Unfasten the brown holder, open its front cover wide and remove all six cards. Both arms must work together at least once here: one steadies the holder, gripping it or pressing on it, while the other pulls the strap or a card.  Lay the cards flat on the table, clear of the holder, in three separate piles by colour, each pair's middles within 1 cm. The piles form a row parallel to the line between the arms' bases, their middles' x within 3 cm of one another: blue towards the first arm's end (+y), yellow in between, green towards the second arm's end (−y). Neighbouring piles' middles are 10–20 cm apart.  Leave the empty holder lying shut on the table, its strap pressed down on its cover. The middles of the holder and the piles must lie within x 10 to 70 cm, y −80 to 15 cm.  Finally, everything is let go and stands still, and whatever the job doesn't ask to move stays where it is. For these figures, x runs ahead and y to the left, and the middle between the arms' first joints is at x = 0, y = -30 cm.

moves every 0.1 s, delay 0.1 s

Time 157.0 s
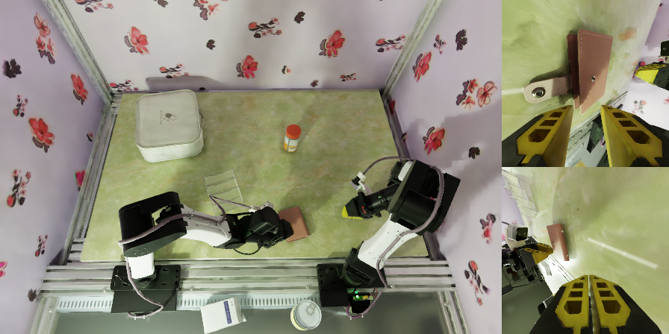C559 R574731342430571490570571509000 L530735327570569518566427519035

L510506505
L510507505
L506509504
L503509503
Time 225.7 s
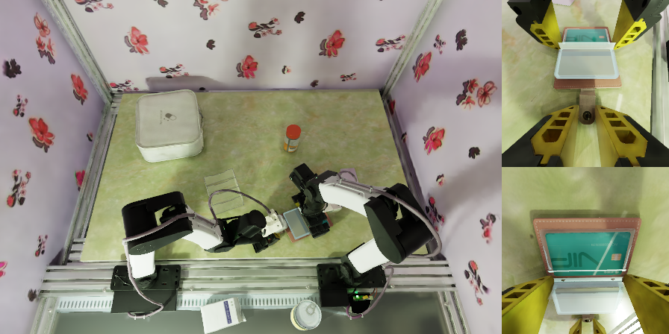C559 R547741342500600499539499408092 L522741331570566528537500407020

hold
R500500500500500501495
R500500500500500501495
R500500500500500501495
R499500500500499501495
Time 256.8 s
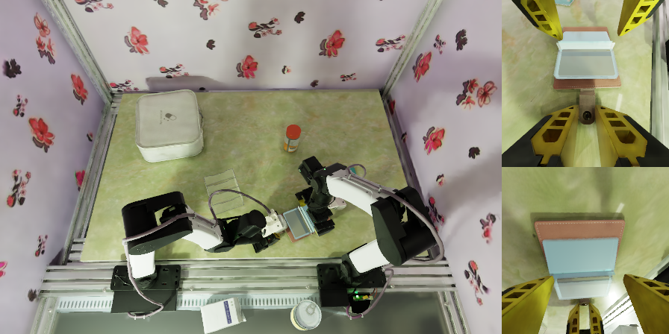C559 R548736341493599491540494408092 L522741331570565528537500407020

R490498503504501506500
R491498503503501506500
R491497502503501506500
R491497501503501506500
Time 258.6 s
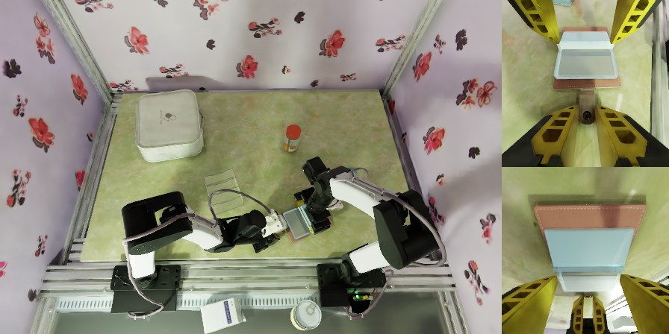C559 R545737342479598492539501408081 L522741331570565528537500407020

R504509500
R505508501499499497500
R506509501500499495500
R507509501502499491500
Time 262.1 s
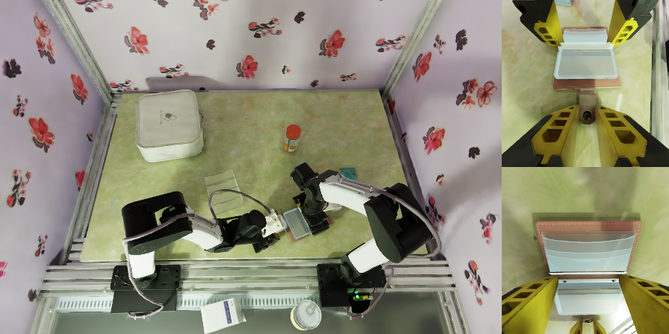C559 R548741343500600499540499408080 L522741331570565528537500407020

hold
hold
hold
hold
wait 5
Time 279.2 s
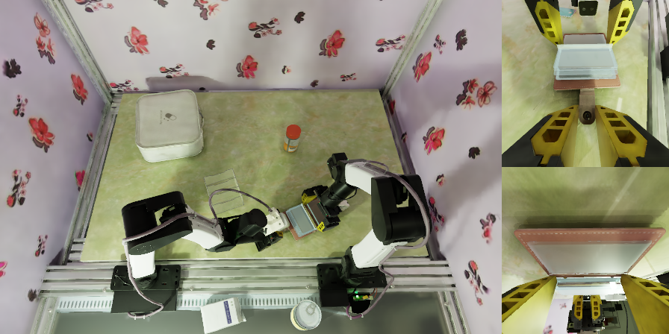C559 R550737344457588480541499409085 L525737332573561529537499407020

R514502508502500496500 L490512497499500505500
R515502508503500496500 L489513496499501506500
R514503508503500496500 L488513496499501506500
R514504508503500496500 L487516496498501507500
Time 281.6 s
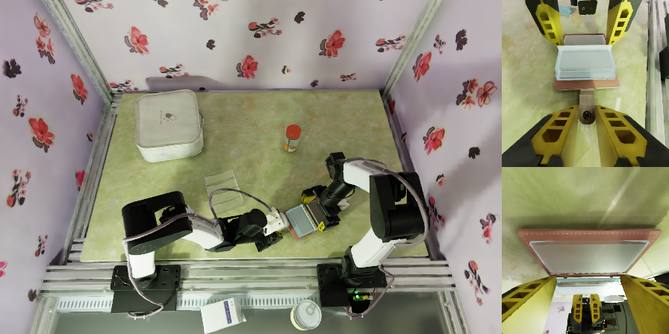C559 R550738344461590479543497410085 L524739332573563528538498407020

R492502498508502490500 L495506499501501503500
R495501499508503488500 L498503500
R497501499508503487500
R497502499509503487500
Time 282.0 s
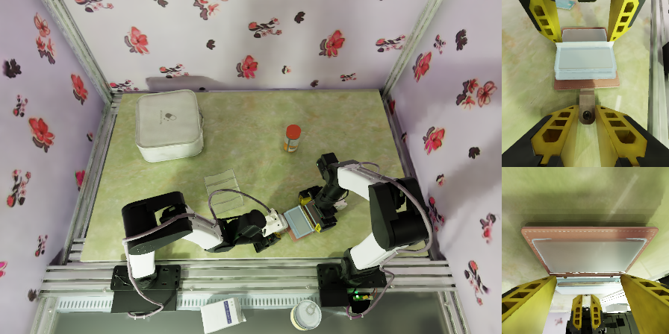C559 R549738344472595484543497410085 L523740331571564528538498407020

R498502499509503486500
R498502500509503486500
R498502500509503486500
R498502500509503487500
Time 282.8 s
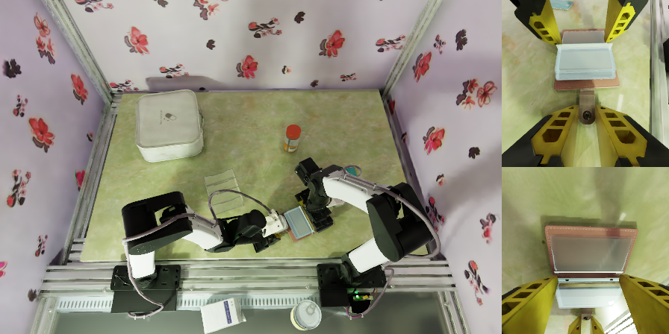C559 R550739344502600498544497410081 L522740331571564528536501407020

R500500500500500500500
R497500499
R494500496
R493501495
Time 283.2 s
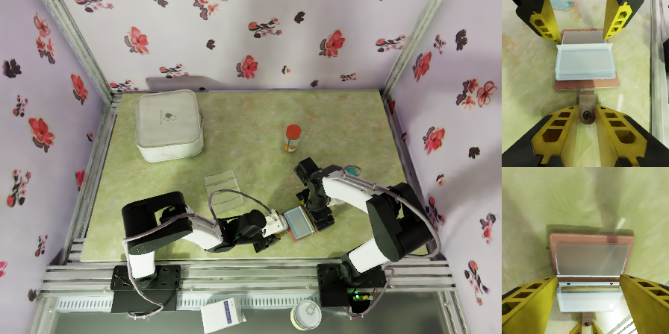C559 R551738345504600499544497410081 L522740331571564528536501407020

R492501495498500503500
R492501494498500503500
R492501494498500503500
R493501495498500503500
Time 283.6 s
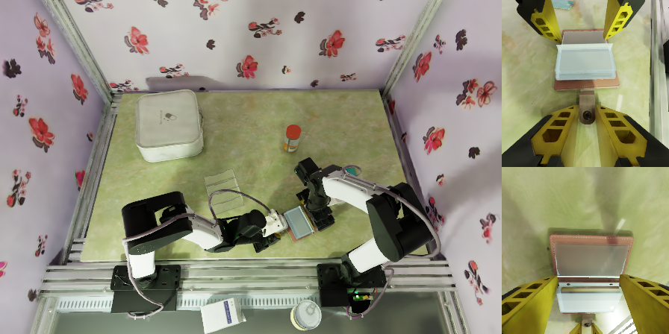C559 R551738346505600499544498410081 L522740331571564528537500407020

R492502494498503505514
R492503492499505507509
R493504492498505508500
R493505492498504508500
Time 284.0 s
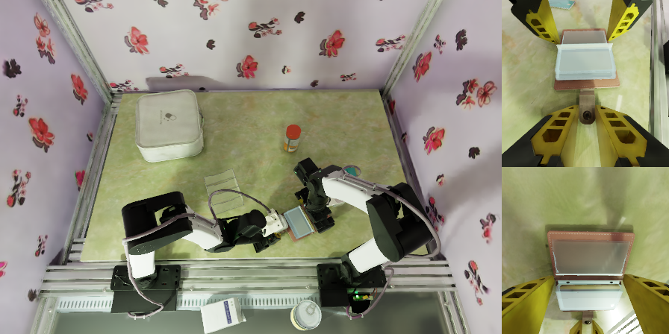C559 R550739344502600498543497410090 L522740331571564528537499407020

R492504494499503508500
R490503495500502507500
R489503496501502506500
R489502495501502505500
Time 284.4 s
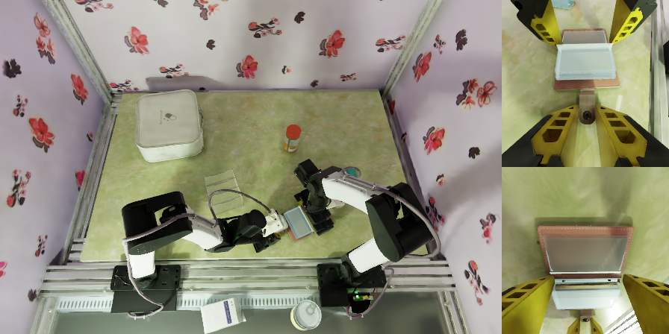C559 R549739343500600496542496410090 L522740331571564528537499407020

R488502495501502505500
R488502495501502505500
R490502496501502505500
R492502497501502504500
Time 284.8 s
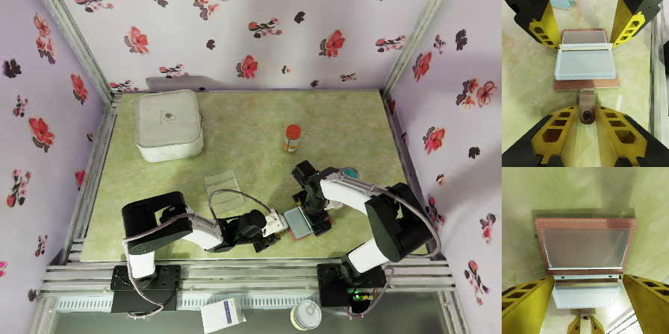C559 R547739342499600496542497409090 L522740331571564528537499407020

R494502498501502504500
R495502498501501504500
R495502498501501504500
R495502498501501504500
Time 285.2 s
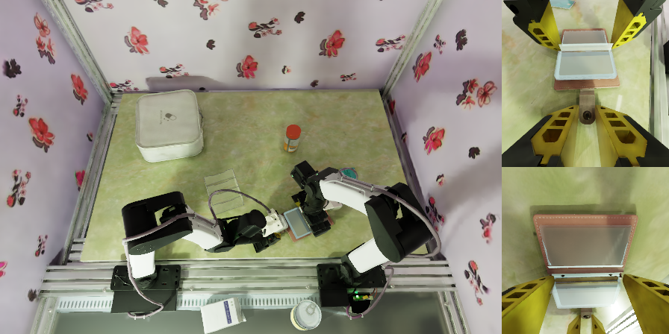C559 R547739342499600496542497409090 L522740331571564528537499407020

R495501498501501504500
R495500499501500503500
R496500499
R496500499
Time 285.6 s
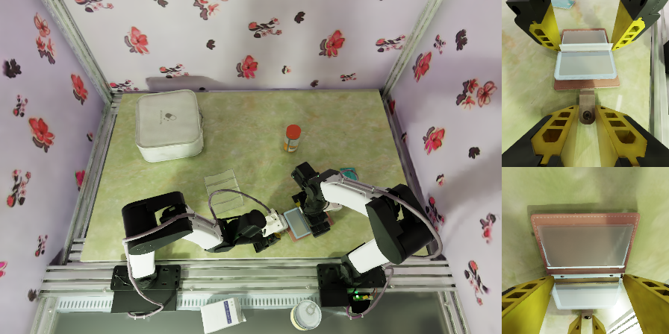C559 R547740342498600497540498408090 L522740331571564528537499407020

R496500499
R497500499
R497499499
R497499499
R497499499
R498500499
R498500499
R498500499
R498500499
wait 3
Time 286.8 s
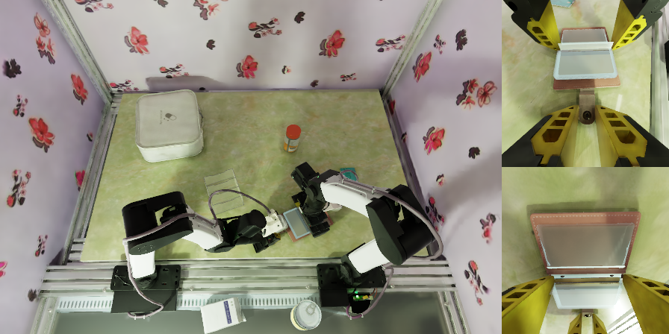C559 R546740342497600498540499409090 L522740331571565528537500407020

R499500500
R500500501
R500501502
R501501503 L501498500
R501501503 L501498500
R501501503 L501498500
R501501503 L501498500
R501501502 L501498501
R501501503 L501498500
R501501503 L501498500
R501501503 L501498500
R501501503 L501498501
R503502504500501500500 L501498500
R505502506501501499500 L501498500
R505502506 L501498500
R506503507 L501498500
R506503506 L501498501
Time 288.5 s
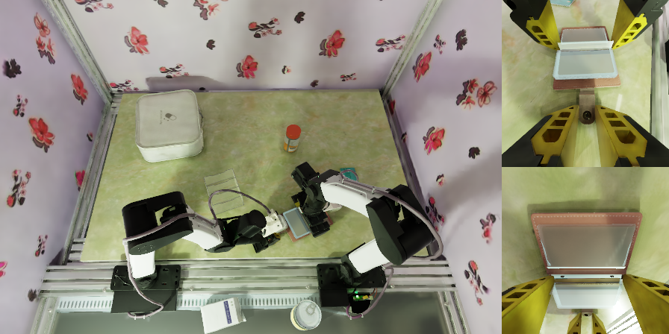C559 R546740342496600498541499409090 L522741331571565528537500407020

R506503506 L501498501
R506503506 L501498500
R506503506 L501498500
R506503506501502498500
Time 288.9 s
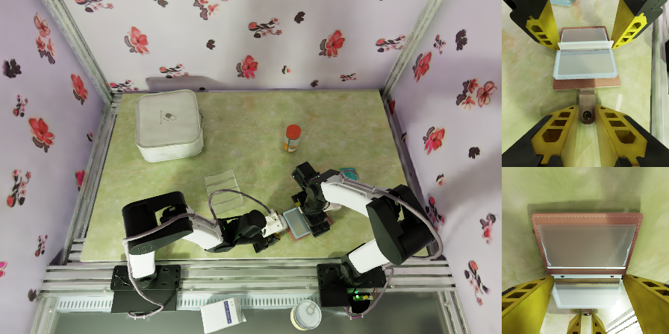C559 R546740342496600497542499409090 L522741331571565528537500407020

R505503506
R505503505501501497500
R506502504501501497500
R506501503501501497500
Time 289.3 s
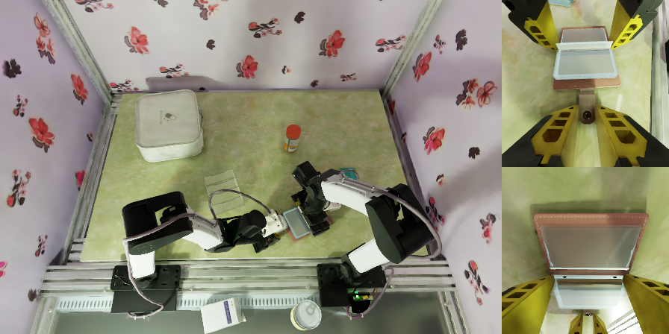C559 R546740343495600498542500409090 L522741331571565528537500407020

R506500502501501497500
R506500502501501497500
R505500501501501497500
R504500501
R504500501
R504500501
R504500501
R504500501
R504500501
R503500501
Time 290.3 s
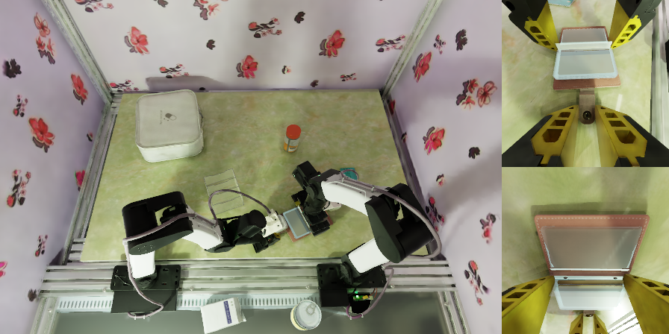C559 R547740343496600499542500409090 L522741331571565528537500407020

hold
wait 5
R499500498
R498500497499501501500
R498500497
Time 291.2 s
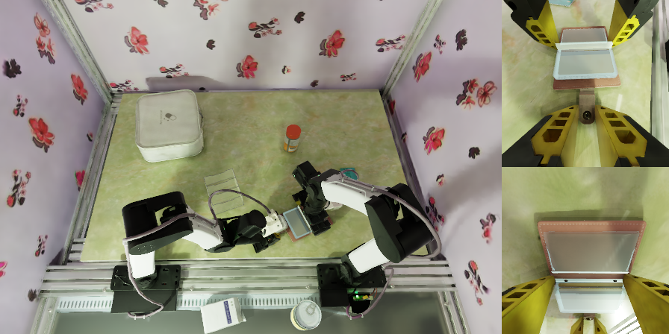C559 R547741344497600499541500409090 L522741331571565528537500407020

R498499497
R498499497
R498500497
R498500497
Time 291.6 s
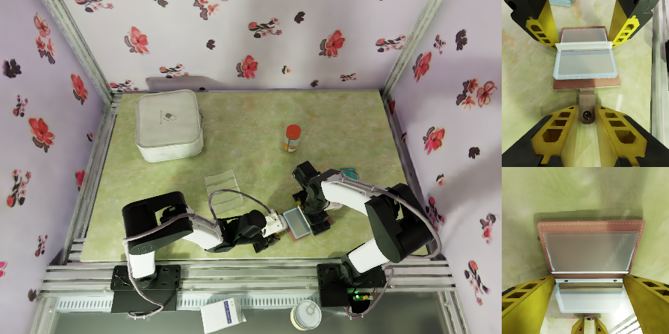C559 R547741344497600499540500408090 L522741331570565528537500407020

R498499497
R498499497
R498500497
R499500498
R498500498
R499500498
R499500498
R499500498
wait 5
R500499498
R500499497
R498499496
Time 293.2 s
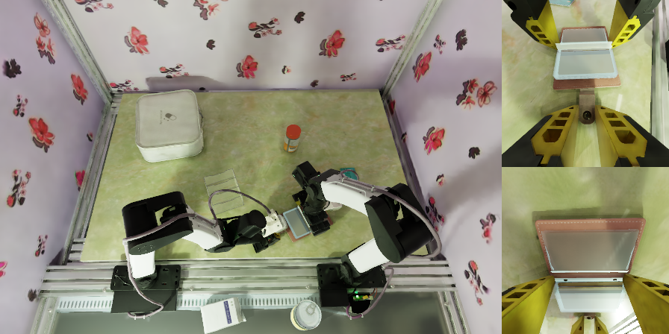C559 R547741343497600498540500408090 L522741331570565528537500407020

R497499497500500499500
R497499498
hold
hold
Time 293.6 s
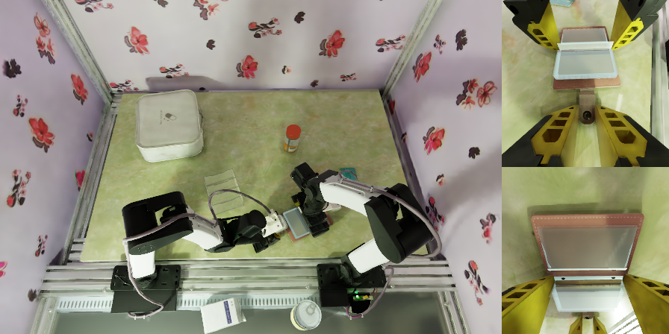C559 R546741342498600498540499409090 L522741331570565528537500407020

hold
hold
R499498500
R499497500
R499497500
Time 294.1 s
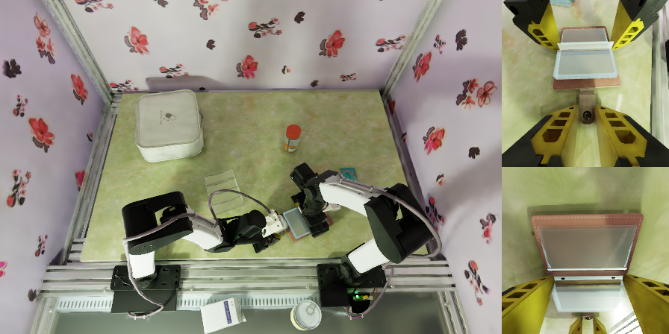C559 R547741342498600498540499408090 L522741331570565528537500407020

R499497500
R498497501
R499497501
R499497501
R499497501
R499498501
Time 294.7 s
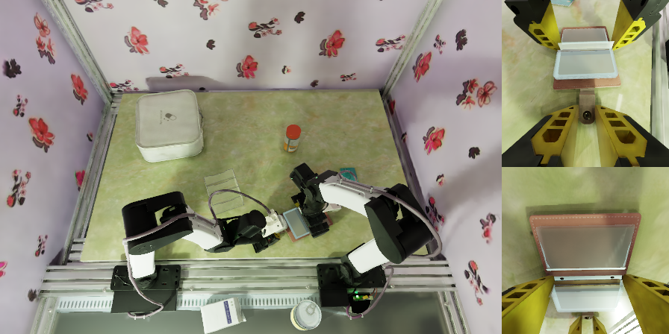C559 R546740342498600498540499408090 L522741331570565528537500407020

R499498501
R499499501
R499499501
hold
hold
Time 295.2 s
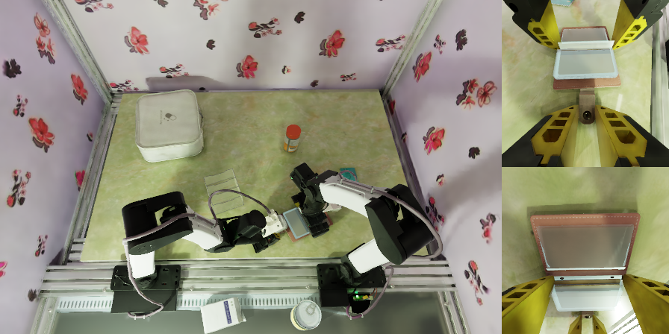C559 R546740342498600498540499408090 L522741331570565528537500407020

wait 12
R499500501500500501495
R499500501500500501495
R499500501500500500494
R499500501500500501494
R499500501500500501495
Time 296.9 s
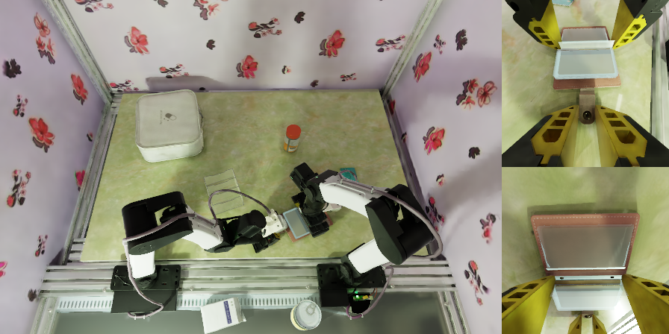C559 R546740342498600498540499408086 L522741331570565528537500407020

R500501500500500500494
R499501500500500500495
R499501500500500500495
R500501500500500500507
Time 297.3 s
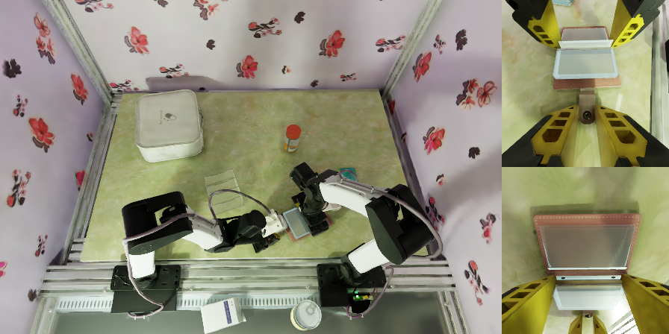C559 R546740342498600498540499408084 L522741331570565528537500407020

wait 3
R501501501
R503501501
R505501502
R506501502
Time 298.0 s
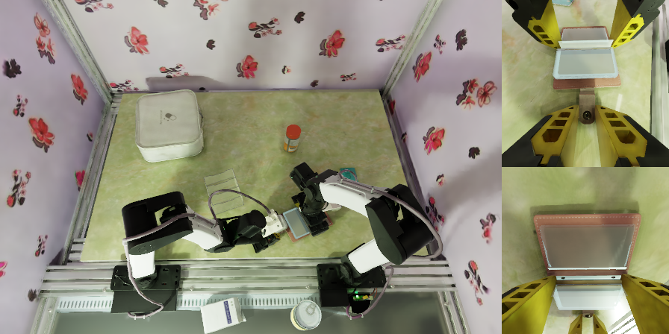C559 R546740342498600498540499408084 L522741331570565528537500407020

R508501503
R510501504
R513501505
R515501505
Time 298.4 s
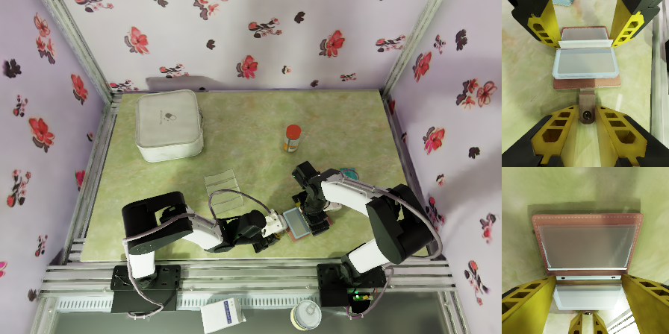C559 R546740342495600496541499409084 L522741331570565528537499407020

R514501505502500496500
R514501504502500496500
R512501504502501495500
R512501503502501495500
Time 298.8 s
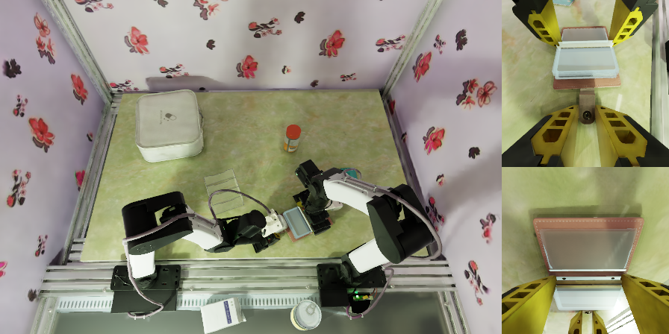C559 R547740343493600496541499409084 L522741331570565528537499407020

R511501503502501495500
R511501503502501495500
R511501503502501495500
R510501502502501495500
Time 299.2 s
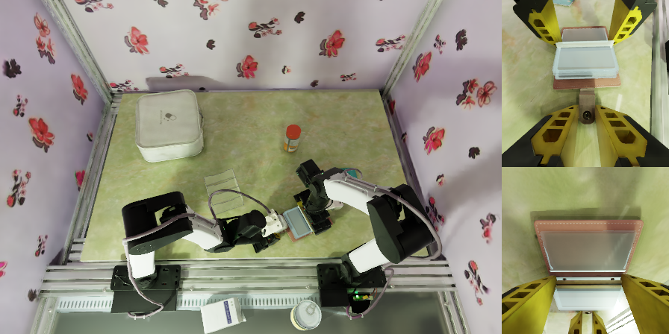C559 R548740343493600496541499409084 L522741331570565528537499407020

R508501502502501496500
R506501501501501497500
R504501500
R502500499
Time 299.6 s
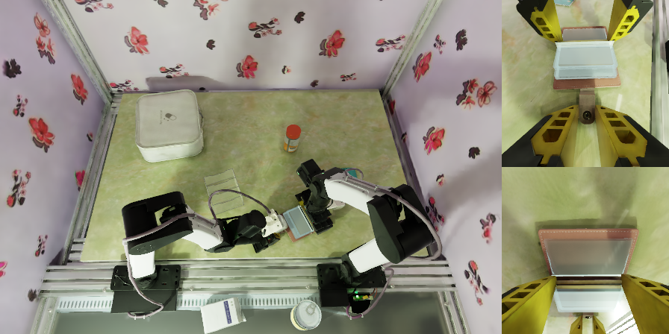C559 R550740344497600498541499409084 L522741331570565528537499407020

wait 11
R502501500
R504500501
R507500502
R509500503
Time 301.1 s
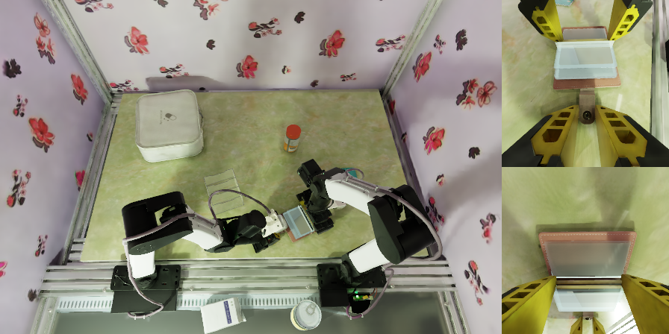C559 R550740344496600498540499409084 L522741331570565528537500407020

R509500503
R511500504
R513500505
R513500505501499497500
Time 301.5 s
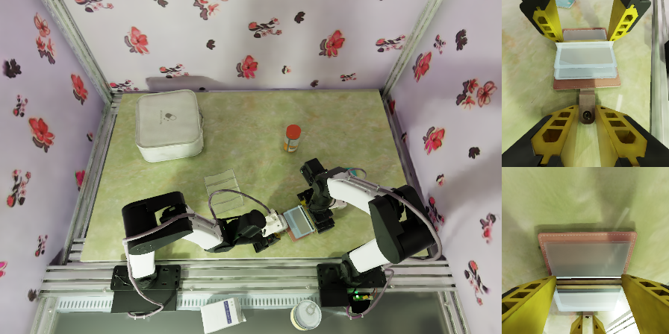C559 R550740344494600497540499408084 L522740331571565528537500407020

R512501504501499496500 L499502500
R512501504501499495500 L499502500
R512501504502499495500 L499502500
R512501504502499495500 L499502500
R512501504501499495500 L498502500
R512501504501500495500 L498502500
R512501504501499495500 L498503500
R512501504502499495500 L498503500
R508501503501500496500 L498502500
R504501501501500496500 L498502500
R501501500501500497500 L498503500
R498501499500500498500 L498503500
R497502499 L498502500
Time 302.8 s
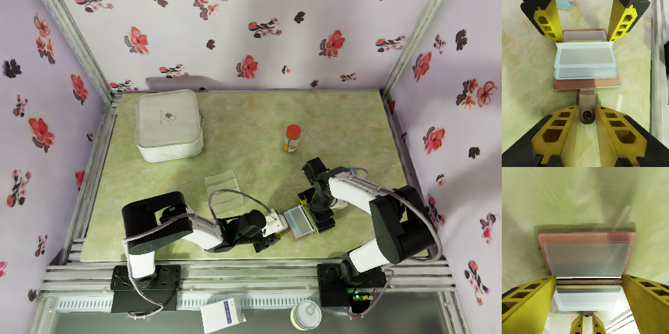C559 R551739344493600496540500408084 L522740331571565528537500407020

R496502498500500499500
R496503498
R496504498
R496504499
